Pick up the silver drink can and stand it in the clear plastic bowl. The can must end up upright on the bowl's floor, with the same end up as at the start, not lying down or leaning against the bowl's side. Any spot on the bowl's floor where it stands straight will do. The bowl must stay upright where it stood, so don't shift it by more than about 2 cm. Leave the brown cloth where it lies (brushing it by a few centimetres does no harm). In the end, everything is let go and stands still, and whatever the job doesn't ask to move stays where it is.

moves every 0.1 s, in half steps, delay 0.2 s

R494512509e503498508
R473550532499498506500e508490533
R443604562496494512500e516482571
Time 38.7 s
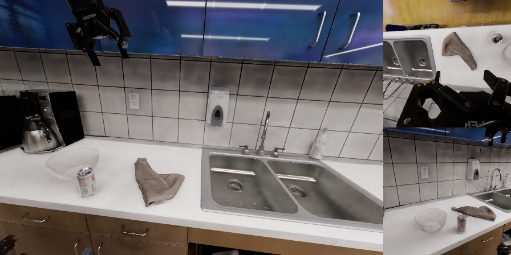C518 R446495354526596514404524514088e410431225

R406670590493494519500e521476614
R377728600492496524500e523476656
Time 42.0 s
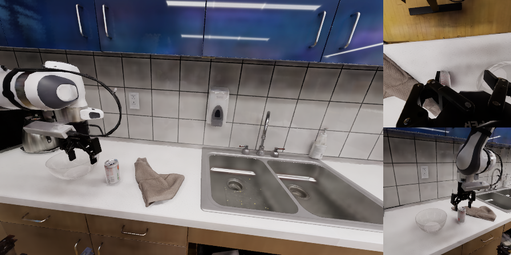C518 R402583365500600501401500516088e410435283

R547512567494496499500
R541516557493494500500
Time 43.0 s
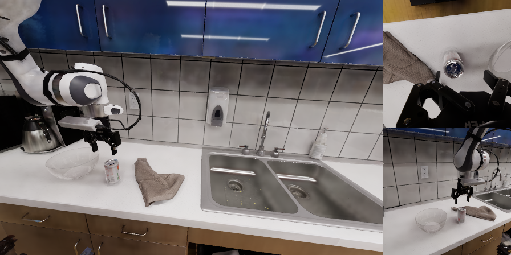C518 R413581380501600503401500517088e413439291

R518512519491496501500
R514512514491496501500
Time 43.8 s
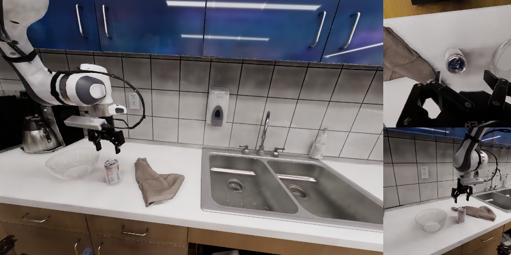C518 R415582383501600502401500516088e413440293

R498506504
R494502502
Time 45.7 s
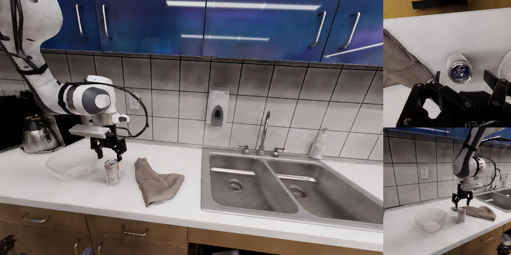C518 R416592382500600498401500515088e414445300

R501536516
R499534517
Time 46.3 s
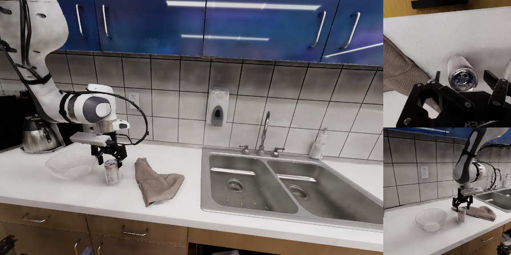C518 R416598381500600498401500515088e414448303

R499530517
R499524517
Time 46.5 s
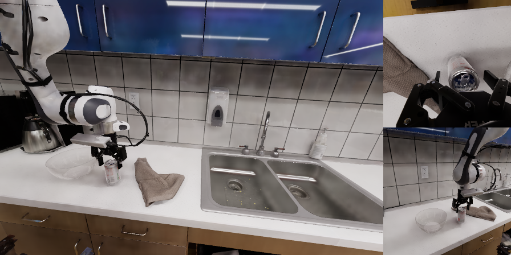C518 R416600381500600498401500515088e414448304

R501518519
R499516517
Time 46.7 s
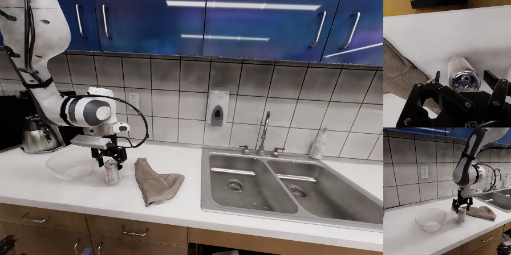C518 R416601381500600497401500515088e414449305

R500514514
R501512509
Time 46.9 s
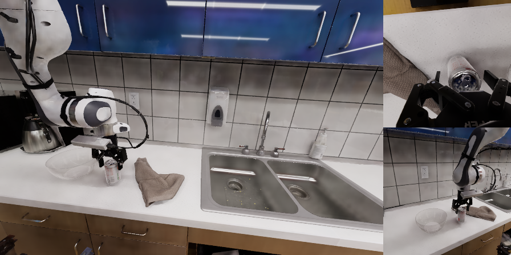C518 R416601382500600498401500515088e414450306

R501506504500500500460
R501502502500500500460
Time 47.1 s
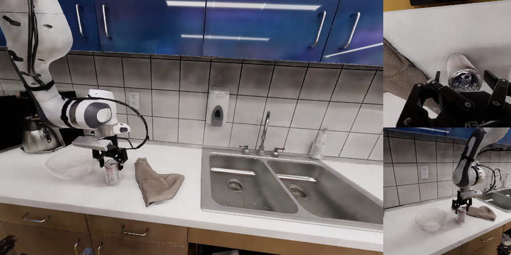C518 R416602383500600500401500515088e414450307

R500498500500500500460
R499496498500500500460
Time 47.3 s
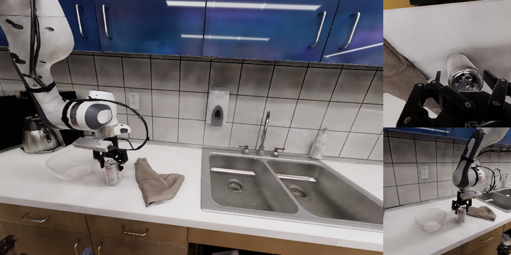C518 R416603383500600500401500515081e414451307

R501496497500500500460
R501496497500500500460
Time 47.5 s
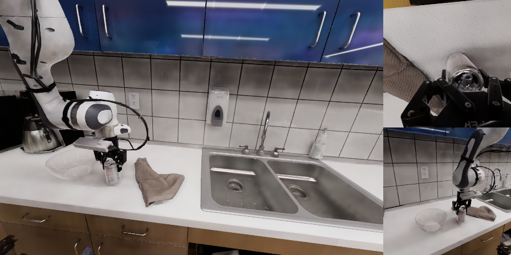C518 R416603383500600500401500515063e414451307

R501496497500500500460
R501496497500500500460
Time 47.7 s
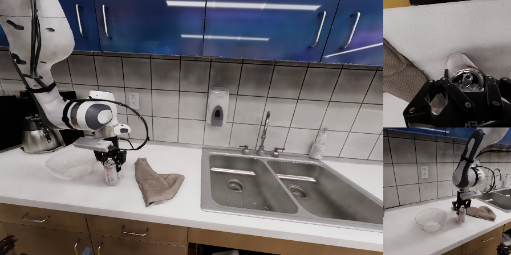C518 R416603383500600500401500515058e414451307

R501496497
R501496497
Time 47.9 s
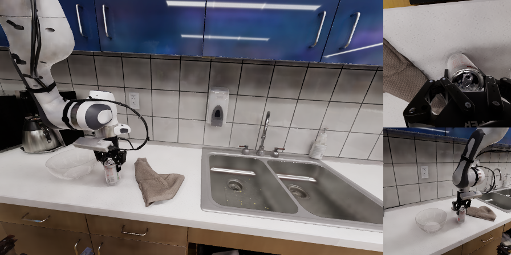C518 R416603383500600500401500515058e414451307

R501496497
R501496497
R501496497
R501496497
R501496497
R501496497
R501496497
R501496497
R501496497
R501496497
R499498498
R499498498
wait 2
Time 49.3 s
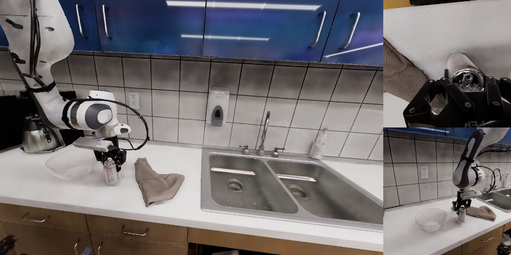C518 R416603383500600500401500515058e414451307

hold
R496474501
R491446501
R474410505
R459382503
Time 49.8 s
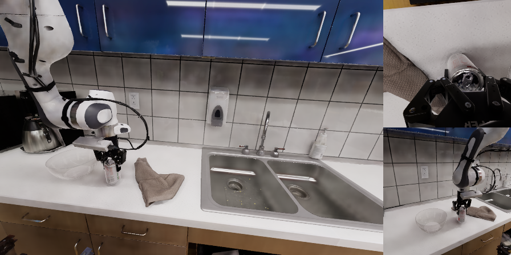C518 R416602383500600501401500515058e414450306

R434374506
R413376507
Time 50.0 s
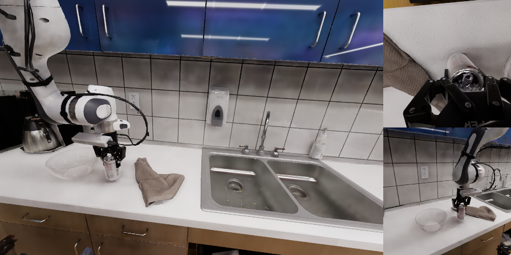C518 R415596385500600501401499514058e414448303

R405404509
R405428513496504498490
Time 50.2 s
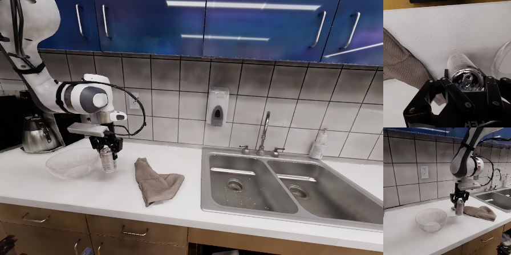C518 R410587386499600502401499513058e413443298

R415450516495504496490
R417470524495506496490
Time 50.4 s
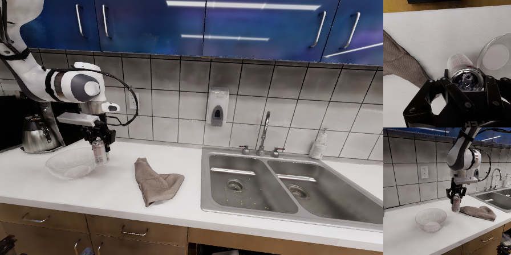C518 R403579386499600502401498513058e411440294

R416482530495506496490
R417488531495506496490
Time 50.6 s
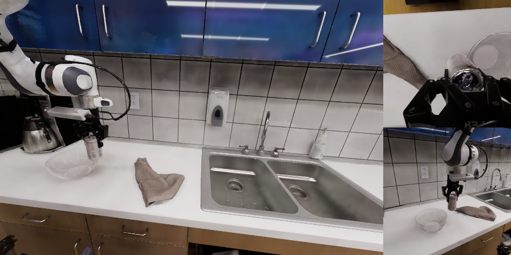C518 R396575387498600502401498512058e409439292

R415500535497504495490
R415512538497504495490
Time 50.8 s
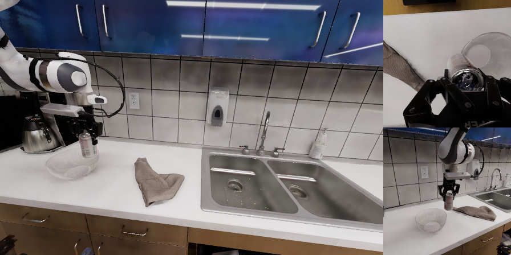C518 R389573388498600502401498513058e408439291

R417522538496504493490
R441524535496504493490
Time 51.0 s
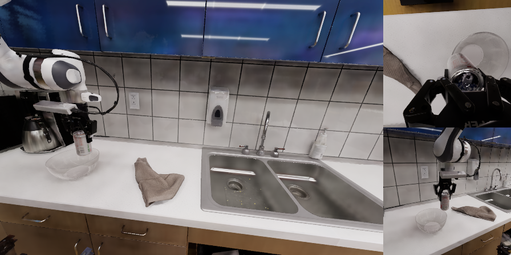C518 R383571389497600502401497513058e406440292

R453528534496504493490
R463530532497506492490
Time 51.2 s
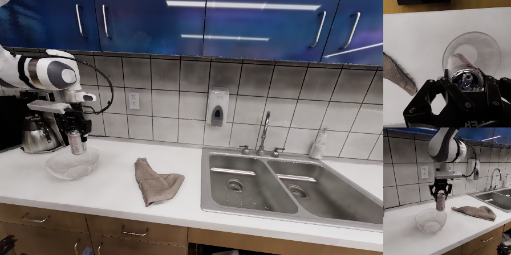C518 R376572390497600502401497512058e404441293

R467530529497506492490
R468528528497504492490
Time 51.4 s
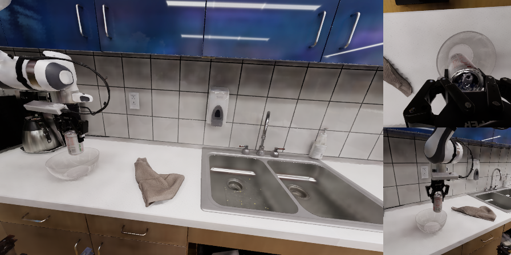C518 R373573391497600501401496512058e403442295

R472524526497504492490
R476522526497504492490
